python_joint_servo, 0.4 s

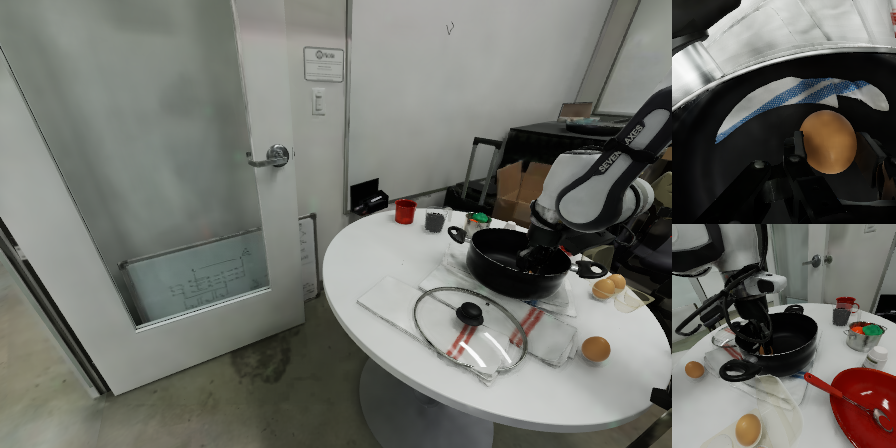R joints -4 41 -2 -129 7 170 -1, 509 -69 50, 0 0 -100, 22 98 0, 37. Camera 338 711 516, 72 -52 -46, -58 -81 1
arm.servo_j([-0.076, 0.714, -0.041, -2.244, 0.119, 2.968, -0.015])
arm.gripper.move(0.037)

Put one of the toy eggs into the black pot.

arm.servo_j([-0.079, 0.710, -0.039, -2.251, 0.112, 2.970, -0.020])
arm.gripper.move(0.055)
